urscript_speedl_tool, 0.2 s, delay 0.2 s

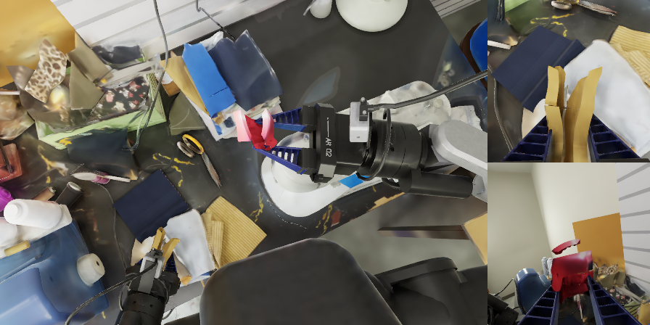R 24 528 142, -98 -17 9, 6 16 99, 38. L -201 929 -52, 8 70 71, 97 13 -23, 37. Camera 974, 0 98 18, 100 0 0

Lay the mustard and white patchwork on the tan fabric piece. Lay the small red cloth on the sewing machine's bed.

speedl(in_tool([-0.098, -0.175, -0.203, 0.02, -0.02, -0.27]), a=5) # right
rq_move(255) # right
speedl(in_tool([-0.005, 0.001, -0.023, -0.02, -0.02, -0.01]), a=5) # left
rq_move(97) # left
